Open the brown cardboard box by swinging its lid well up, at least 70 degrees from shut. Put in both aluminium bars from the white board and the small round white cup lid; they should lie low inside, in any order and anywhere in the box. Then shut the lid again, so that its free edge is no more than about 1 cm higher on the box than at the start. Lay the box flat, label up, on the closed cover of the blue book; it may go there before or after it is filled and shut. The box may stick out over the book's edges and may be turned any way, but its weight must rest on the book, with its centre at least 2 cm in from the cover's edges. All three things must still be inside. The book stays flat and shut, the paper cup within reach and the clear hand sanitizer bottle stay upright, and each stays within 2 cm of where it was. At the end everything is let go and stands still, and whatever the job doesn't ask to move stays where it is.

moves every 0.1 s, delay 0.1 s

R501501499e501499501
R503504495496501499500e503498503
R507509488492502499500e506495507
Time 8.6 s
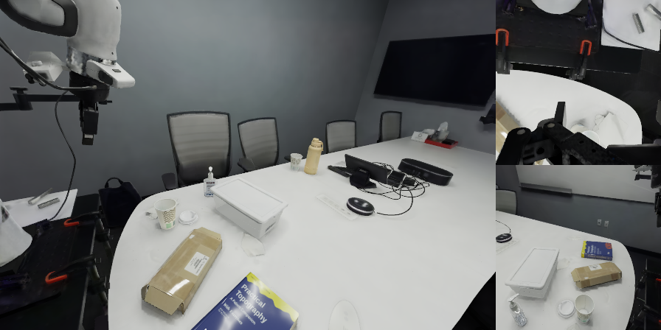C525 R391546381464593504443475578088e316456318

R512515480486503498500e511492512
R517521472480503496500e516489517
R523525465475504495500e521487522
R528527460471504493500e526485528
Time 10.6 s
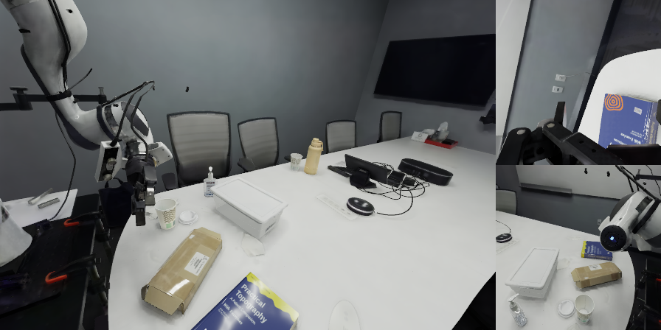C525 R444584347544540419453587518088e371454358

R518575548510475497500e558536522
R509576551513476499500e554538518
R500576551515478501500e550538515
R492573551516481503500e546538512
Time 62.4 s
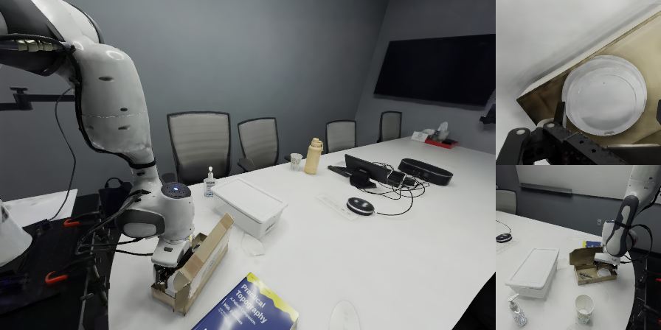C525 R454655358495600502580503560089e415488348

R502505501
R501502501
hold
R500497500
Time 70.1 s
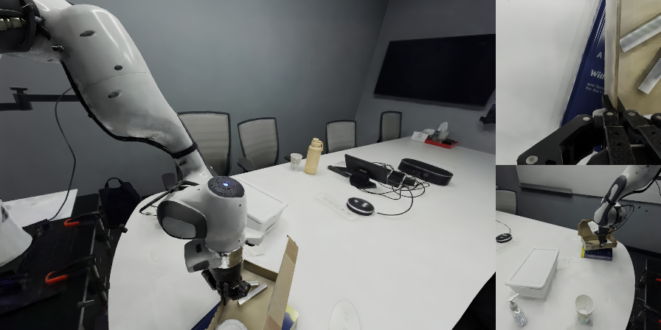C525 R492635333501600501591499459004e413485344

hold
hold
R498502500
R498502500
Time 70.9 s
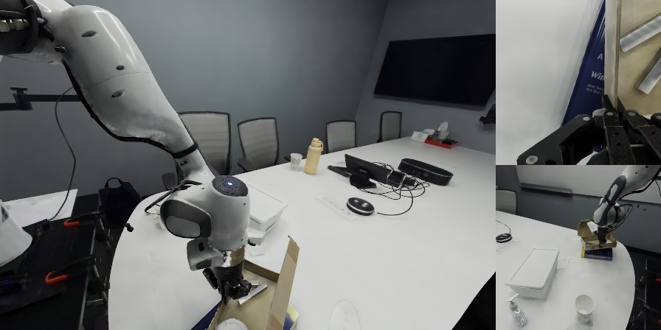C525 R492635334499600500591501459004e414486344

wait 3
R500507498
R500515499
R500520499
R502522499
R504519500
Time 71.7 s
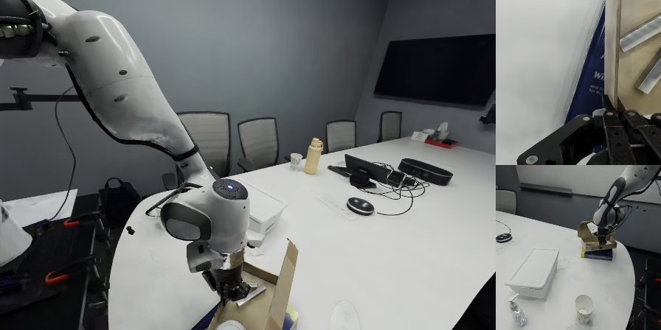C525 R491638334498600500591502459004e414487345

R505515500
R505511501
R505509501
R505506501
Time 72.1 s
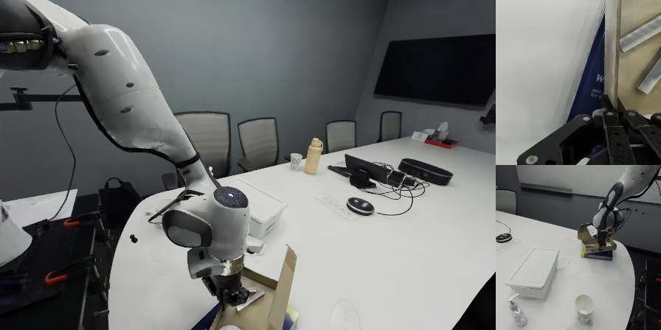C525 R491642333498600499591502459004e416490345

R505504501
R504503501
R504503501
R502502502501500498523
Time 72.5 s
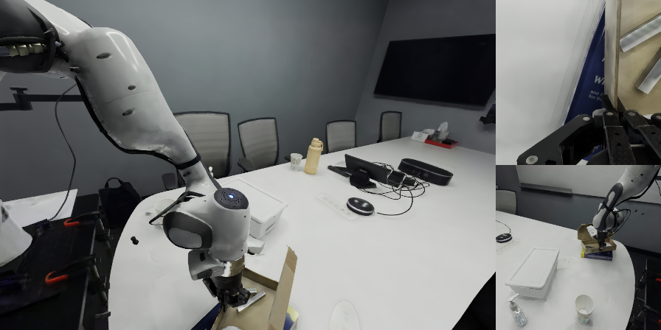C525 R492643333499600499591501459004e417491345

R501502502501500499523
R500501502501500499520
R499501501501500500511
R498501500
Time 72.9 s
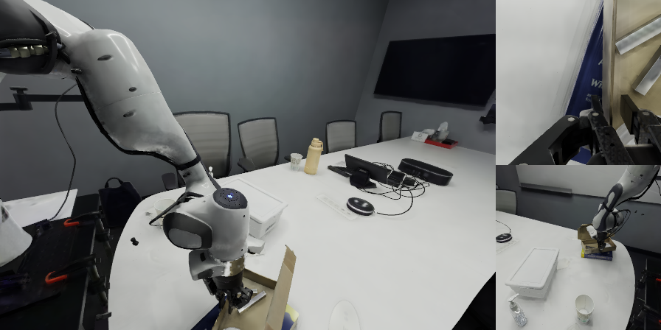C525 R493643334500600499591500460026e417491345

R498501500
R498501500
R498501501
R498501501
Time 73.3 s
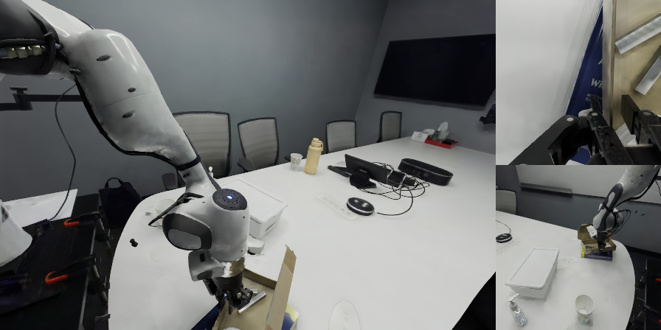C525 R493643334500600499591500459027e417492344

hold
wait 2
R499488500
R499477500
R499469500500500500540
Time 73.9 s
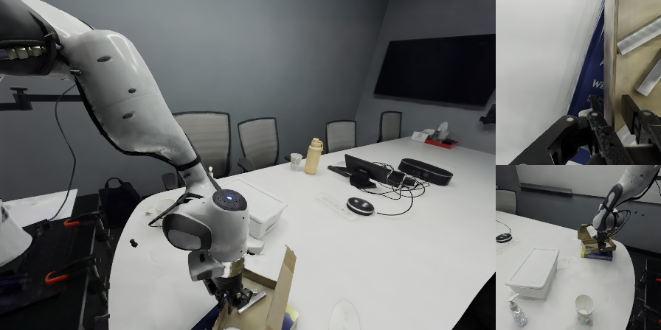C525 R493643334500600500591500459027e417491344

R496463500500500501540
R491457500500499502540
R487452499500499502540
R488439497500499502539
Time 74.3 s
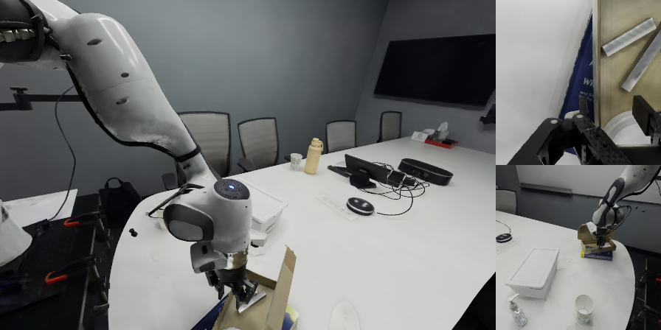C525 R495636334502600501591499459054e414487344

R489428496499499502530
R497417493499499503521
R503411491498499503511e462456494
R515420485498499502500e473470492
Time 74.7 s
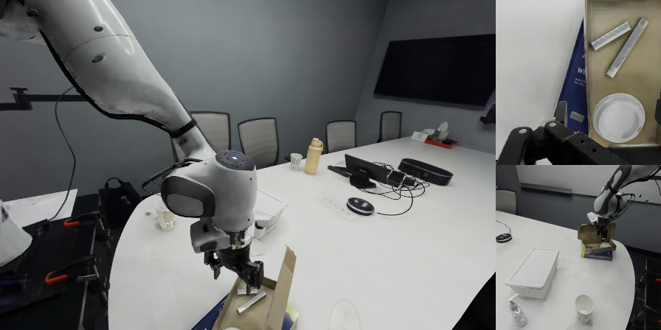C525 R497618334502600502591499459088e407477343

R527433479497500502500
R540456473497501502500
R549476470497501503500
R548502471497500503500
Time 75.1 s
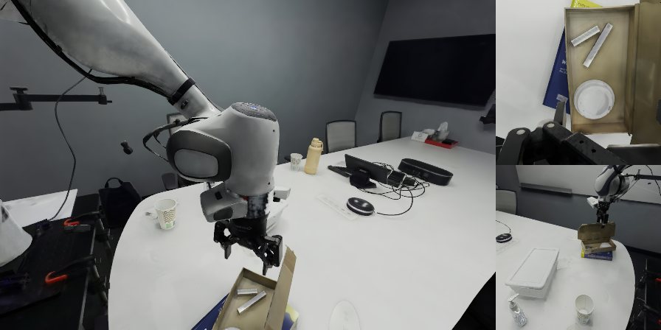C525 R507596329503600503591499459089e403473341

R547523473496499503500
R537546479497499503500
R530559485497499503500
R520556491498499503500
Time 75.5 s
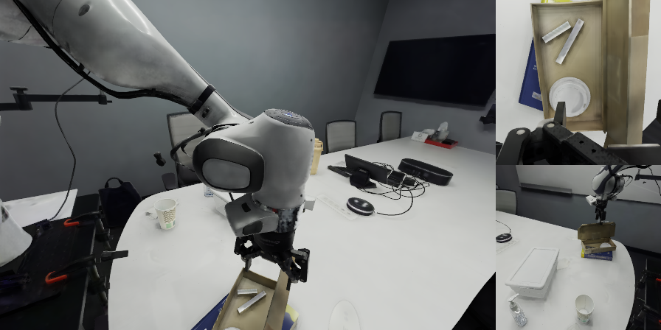C525 R516602323502600502591499459089e410480339

R515547495
R506527500
R497510503
R483497509
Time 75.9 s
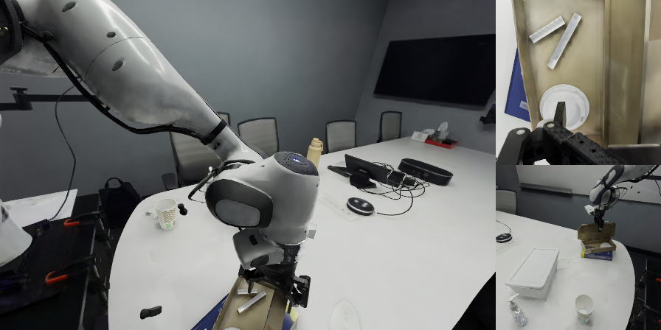C525 R518616322499600502592502460089e416490338

R470491514
R456493518
R447494521e473458505
R443500522e474461505
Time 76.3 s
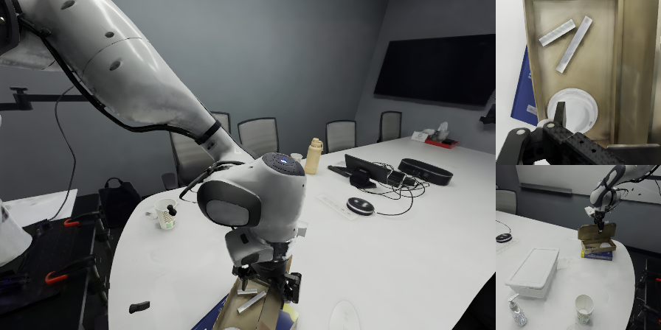C525 R511618326500600502592501461089e414486339

R441505520
R444514517497501500500
R448520514496501500500
R455526512496501500500
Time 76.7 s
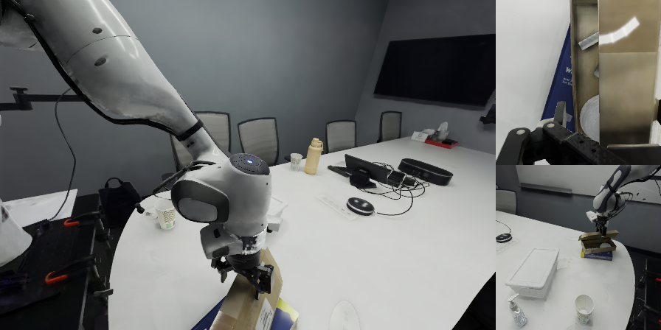C525 R500622332500600503592501461089e410481340

R461531510497501501500
R471528507497501500500
R481526504497502500500
R489520501497502500500
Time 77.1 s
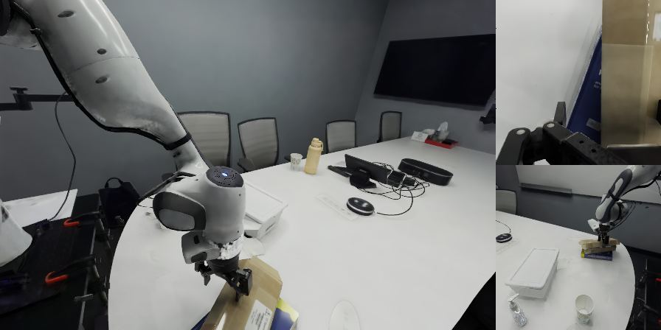C525 R489631335499600503592502461089e410481341

R494515500497502500500
R497508500497501500500
R499504500
hold
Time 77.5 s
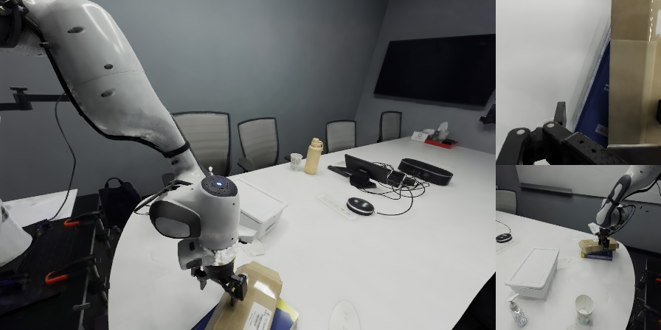C525 R487636336499600502592502461089e412483342

hold
R500489500
R500477500
R500458499
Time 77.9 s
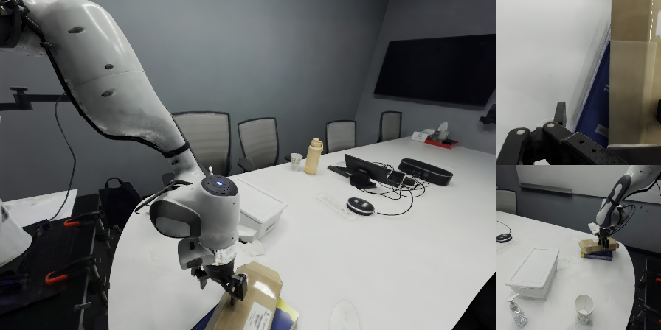C525 R487636336499600502592501461089e411483342

R498441498
R493436496
R489438496
R486456496498501502500
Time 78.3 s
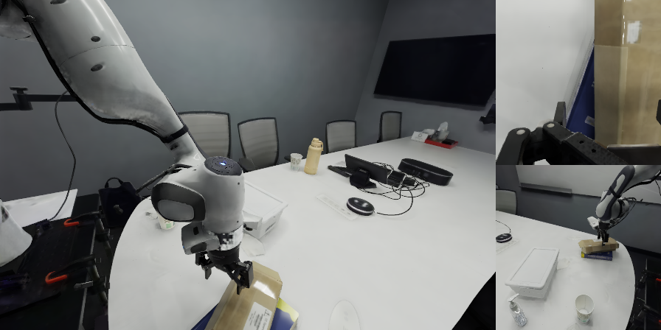C525 R491624337501600502592499461089e407477342

R485474497498501502500
R485488497498501502500
R487495496498501503500
R489497496498501503500
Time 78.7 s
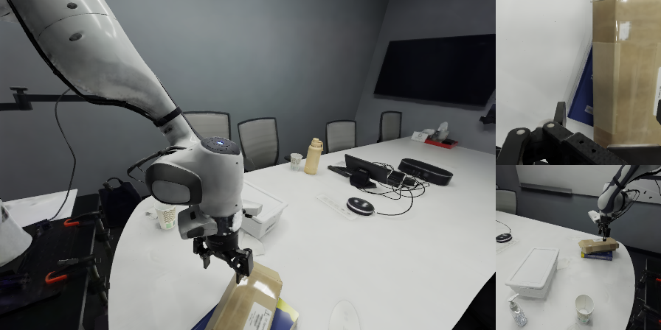C525 R489616337502600502592499461089e402471342

R491495496498501502500
R493495497
R495494499
R497495500
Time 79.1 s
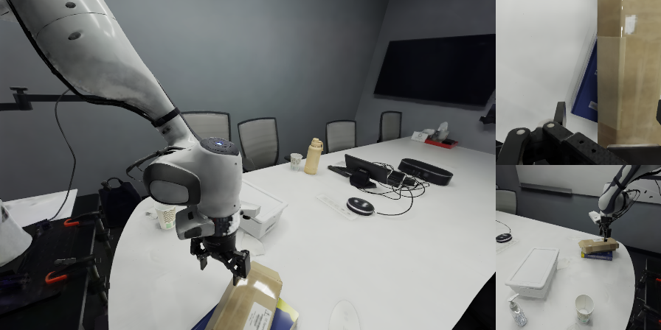C525 R488616336500600501592500460089e402471342

R498497500
hold
hold
hold
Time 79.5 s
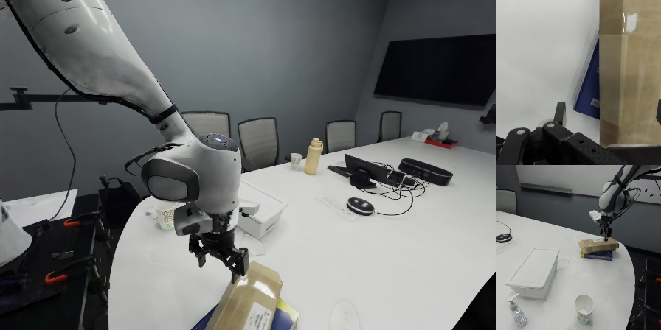C525 R487614336500600500592500460089e401470342

R502501500
R502501500
R502501500
R502501500
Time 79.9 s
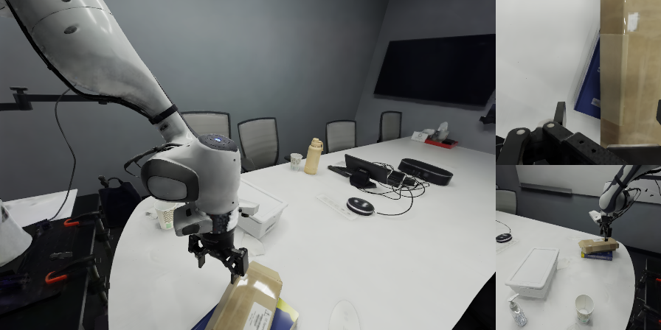C525 R486615336500600500592501460089e401470342

R502501500
R502501500
R502501500
R502501500
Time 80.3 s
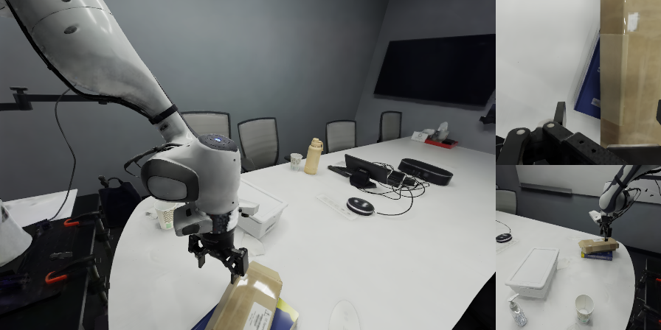C525 R486615336500600500592501460089e401470342

R502501500
R502501500
R502501500
R502501500
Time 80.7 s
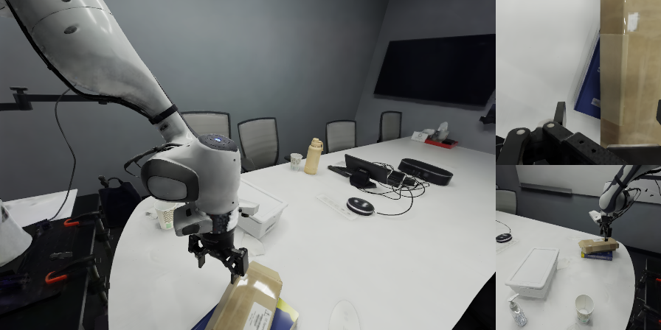C525 R486615336500600500592501460089e401470342

R502501500
R502501500
R502501500
R502501500
R502501500
done
